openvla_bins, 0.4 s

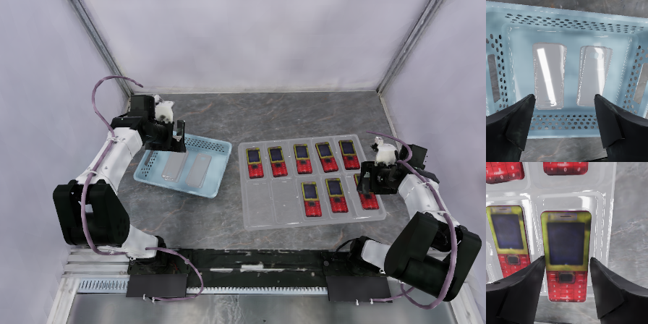R 428 85 849, -4 0 100, 100 1 4, 55. L -244 -51 858, 20 -1 98, 97 10 -20, 79. Camera 857, -3 -50 -87

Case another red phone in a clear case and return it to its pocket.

128 133 136 129 128 128 114 122 128 129 129 123 133 228
